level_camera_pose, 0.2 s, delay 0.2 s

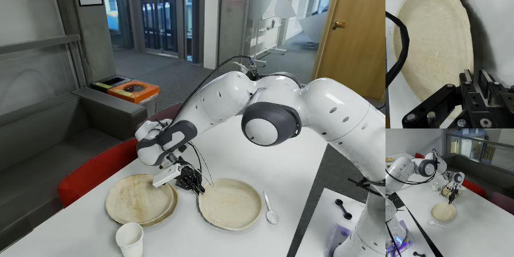R 30 699 687, 65 73 -22, -69 69 23, 17. Camera 727, 0 51 86, 100 0 0
R508675422565573478431569523017

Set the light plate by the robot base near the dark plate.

R509675421565573478431568523016
